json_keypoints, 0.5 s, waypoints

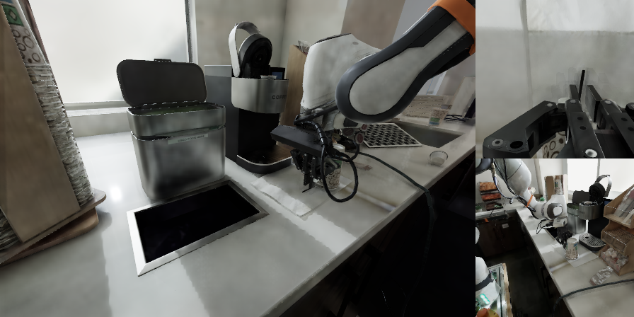R 524 53 34, 1 -14 -99, 100 4 0, 15. Camera 265 487 313, 74 -53 -42, -57 -82 3
{"arm": {"points": [522.8, 69.6, 152.4, 506.5, 51.8, 33.6, 541.4, 53.3, 33.7]}}

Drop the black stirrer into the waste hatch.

{"arm": {"points": [527.9, 72.3, 129.1, 511.1, 55.0, 10.3, 546.0, 55.7, 10.3]}}
